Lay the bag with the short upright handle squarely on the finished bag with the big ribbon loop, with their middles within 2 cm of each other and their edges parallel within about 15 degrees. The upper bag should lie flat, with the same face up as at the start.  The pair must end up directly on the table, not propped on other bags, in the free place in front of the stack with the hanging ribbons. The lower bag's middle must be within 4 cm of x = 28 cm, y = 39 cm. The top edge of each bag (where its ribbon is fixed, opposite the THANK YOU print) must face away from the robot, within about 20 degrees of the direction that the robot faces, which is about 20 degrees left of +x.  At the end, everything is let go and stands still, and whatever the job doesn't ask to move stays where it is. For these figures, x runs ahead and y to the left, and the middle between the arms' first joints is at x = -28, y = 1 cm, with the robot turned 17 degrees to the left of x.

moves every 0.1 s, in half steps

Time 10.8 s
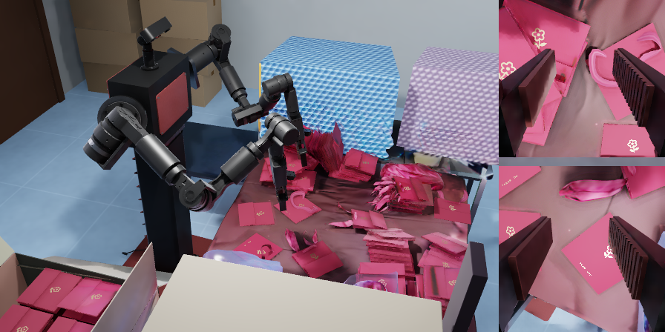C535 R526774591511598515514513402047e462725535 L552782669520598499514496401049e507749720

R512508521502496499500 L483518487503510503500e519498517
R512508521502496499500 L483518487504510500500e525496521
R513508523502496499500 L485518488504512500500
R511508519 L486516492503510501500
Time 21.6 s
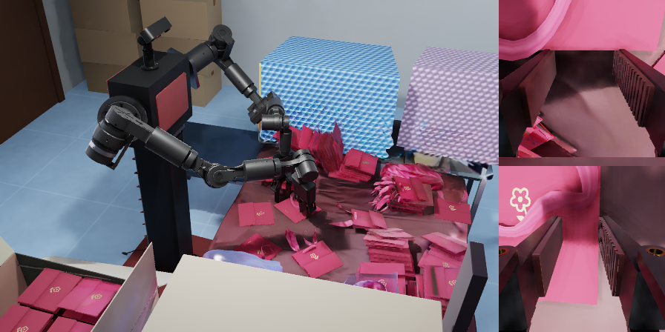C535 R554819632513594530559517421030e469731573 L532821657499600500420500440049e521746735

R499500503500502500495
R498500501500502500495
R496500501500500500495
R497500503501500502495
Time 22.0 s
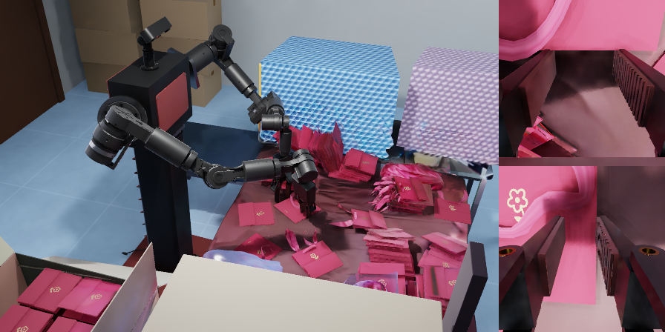C535 R555819632514594530558517420025e469731572 L532821657499600500420500440049e521746735

R497502503501500502495
R497500503503500501495
R496498506503500501495
R496500506501500502495
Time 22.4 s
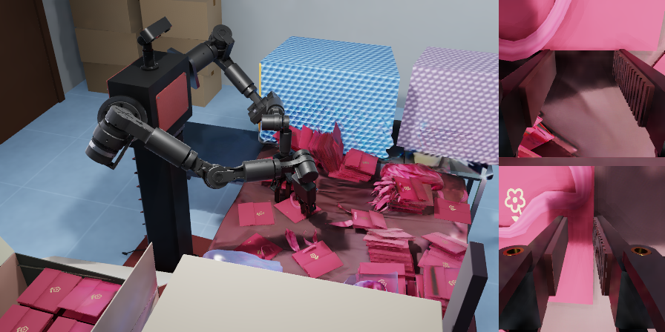C535 R555819631514594530558517420020e469731572 L532821657499600501420500440049e521746735

R495500504501500502495
R496500506503500501495
R496500506503500501495
R494500507501500502495
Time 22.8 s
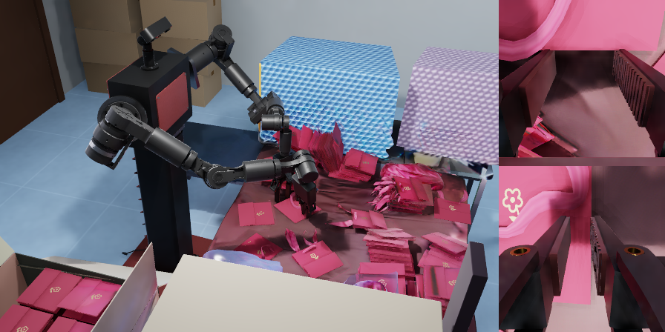C535 R555819631514594530558516420017e469731572 L532821657499600501420500440049e521746735

R494500507501500502495
R494502507501500502495
R494500507501500502495
R494500507503500501495
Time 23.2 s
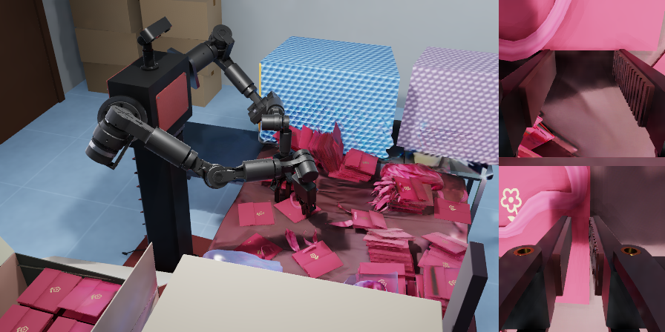C535 R555819631514595529558516420014e469731572 L532821657499600501420500440049e521746735

R493500509503500501495
R494500507501500502509
R494500507
R492500507
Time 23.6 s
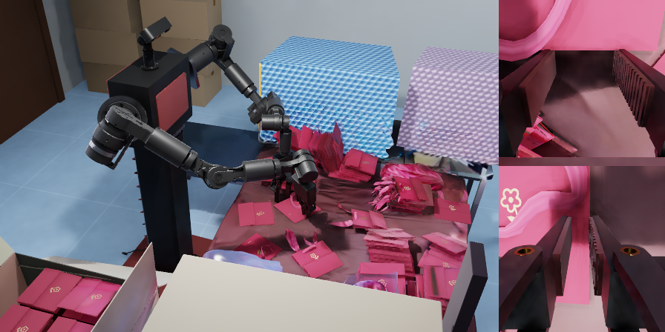C535 R555819631515595529558516420014e469731572 L532821657499600501420500440049e521746735

R494500507
R494502507
R492500507
R495500508
R494500507
R494500507
R495500508
R492500507
R494500507
R494500507
R492496507 L499496498
R495490508 L499490498
R493486505 L501484497498504501500
R496478501503502501500 L505480496
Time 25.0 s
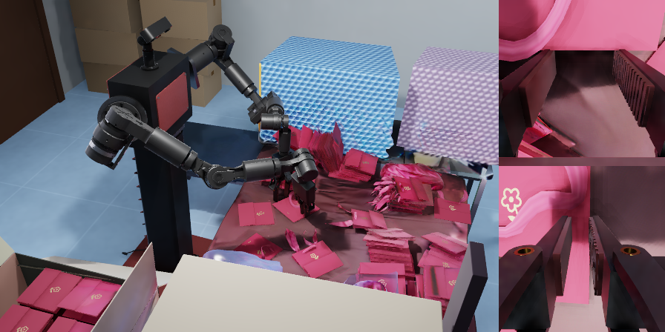C535 R554818631513595529557517420014e469731571 L530820657498600501419499441049e521745734

R497478499503506501500 L509478495500508500500
R496480495501510502500 L508478493500510500500
R497488499 L506486493497506499500
R499496503 L502494495
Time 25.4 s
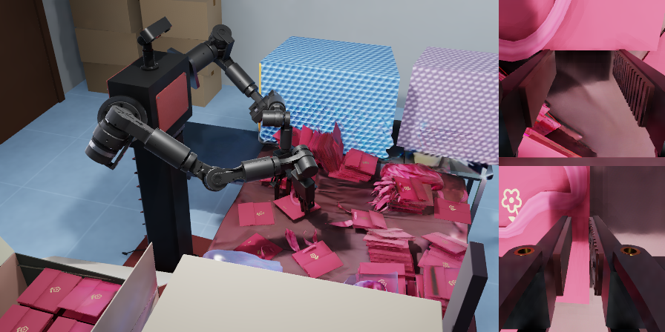C535 R554814629514595529553517417014e468731569 L531817657498600502417500445049e522744734

R498498505 L500498496
R498498505 L502500495
R500498504 L502500495
R498498505 L500498496
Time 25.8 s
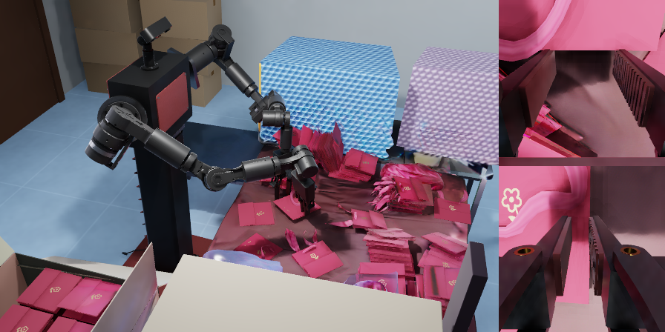C535 R554815629514595529553517417014e468731569 L532817657498600501416499445049e523744734

R498498505 L500498496
R498498505
R498498505 L500498496
R498498505 L500498496
R500498504 L501500497
R500500504 L500498496
R498500507 L500498496
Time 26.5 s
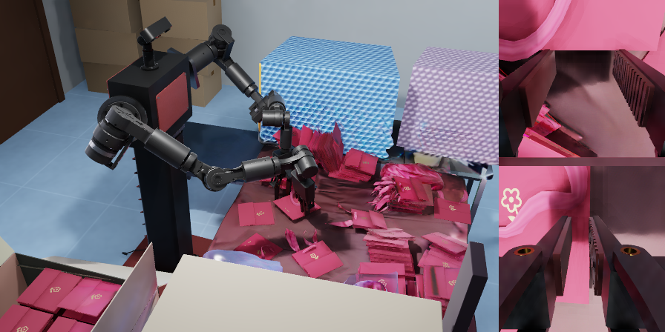C535 R554815629514595529553517417014e468731569 L531817657499600501416499445049e523744734

R498498505 L503498497
R498498505 L503500497
R500498504 L500500496
R500498504 L500498496
R498498505 L500498496
R498498505 L500498496
R498498505 L500498496
R498498507 L501500497
R498500505 L501500497
R498498501502504499500 L504498494500506500500
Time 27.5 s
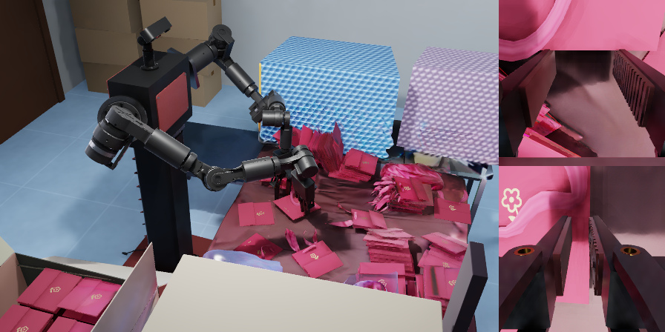C535 R554814629515595529553517417014e468732569 L532817657498600501416499446049e523744734

R497496497502508499500 L508496493500510500500
R495498487503518501500 L516496490497518499500
R495498481503526501500 L523496487497526499500
R493498481500524500500 L525496487500528500500
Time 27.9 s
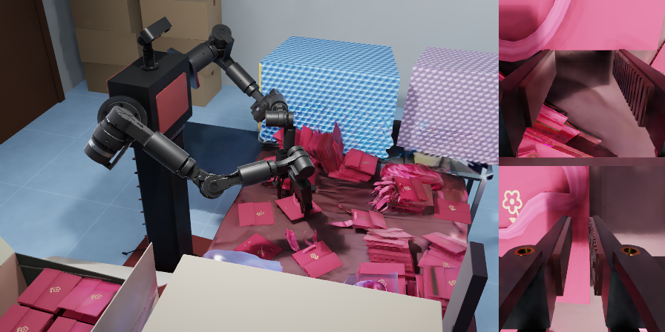C535 R553814626518594527541518411014e466735564 L535816657499600502410500456049e524742733

R492498479500524500500 L524496485500526500500
R495498481500526500500 L526496484497524499500
R493498481500526500500 L526496484497526499500
R491500482502524499500 L525496482500526500500
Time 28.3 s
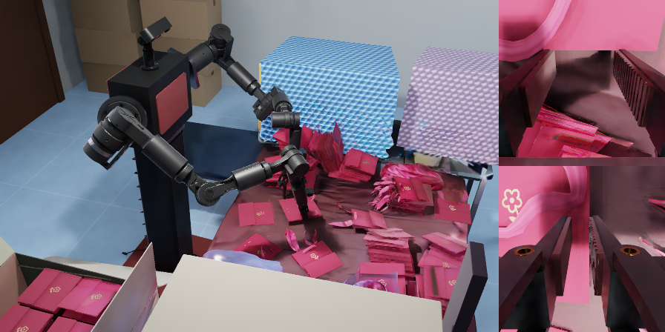C535 R552814621524595522520517404014e463739559 L541816655499600502402499479049e525738731

R494500483502524499500 L525498482500526500500
R497500491500514500500 L516498486497514499500
R495500493500512500500 L514498486497512499500
R496500489500522500500 L522498484498522501500
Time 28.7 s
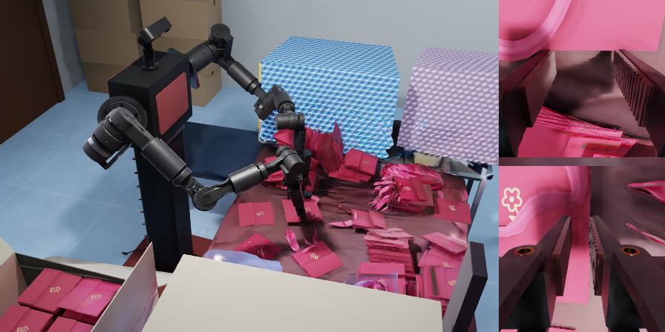C535 R551814617527595518505517402014e460742557 L545816652499600502400500494049e526735728

R497500492500514500500 L517498487500514500500
R497502492502514499500 L514502486499512498500e492494484
R496504489502522499500 L518504480497520499500
R495506491500514500500 L515504484498514501500
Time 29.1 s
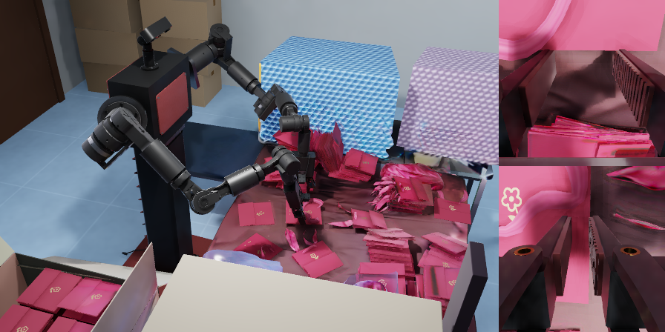C535 R550815615529595515492517402014e458744556 L549817650500600502400500507049e525732725

R495506493500514500500 L515504484500514500500
R497508491500520500500 L517508481500520500500
R498508494500514500500 L515506484500514500500
R498506494500512500500 L513504484498512501500
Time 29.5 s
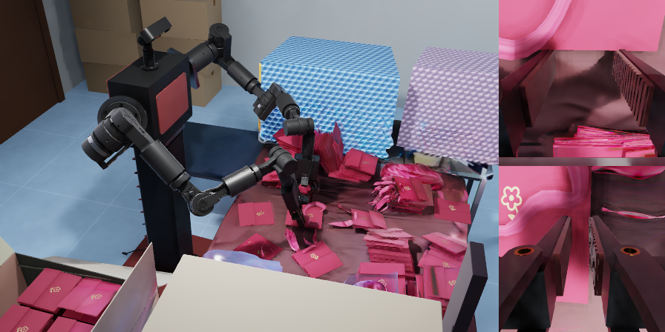C535 R549816613531595510480517403014e457746556 L553818648500600502402500519049e524729721

R497504492502516499500 L513504483498514501500
R499508498502508499500 L507508489500508500500
R501514502 L500512494
R500512504 L498512494
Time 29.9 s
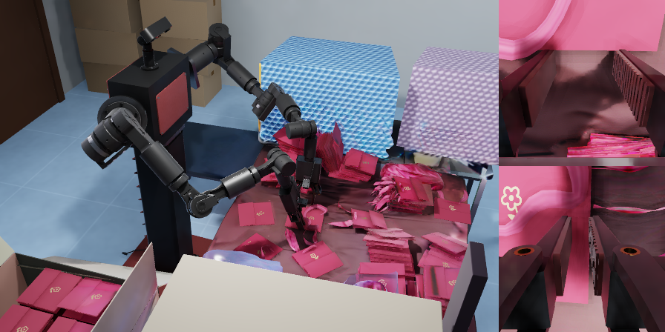C535 R549818611531595509476518405014e456747556 L555820646500600502403500524049e522728718

R501508502 L498508494
R501504502500500500540 L499504498
R501500502500500500540
R499498498500500500540 L500500500
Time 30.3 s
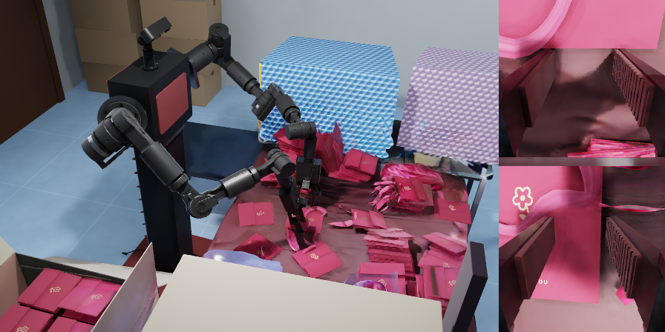C535 R549819613532594510476518405049e456748556 L554821645500600501403500525049e522728718

R500496494500500500528 L499498503
R500488494500500500515 L499488503
R500480494500500500507 L501478502
R501474497 L503472501
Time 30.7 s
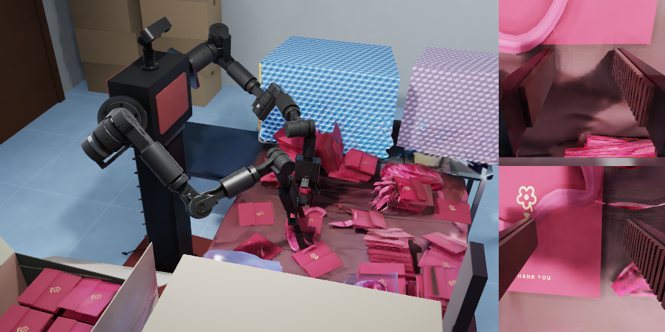C535 R548817612531594510476518405068e456748556 L553819645500600501403500525049e523728718

R502472499 L502470499
R502470499 L500472500
R502470499 L499472498
R504482499 L499482498
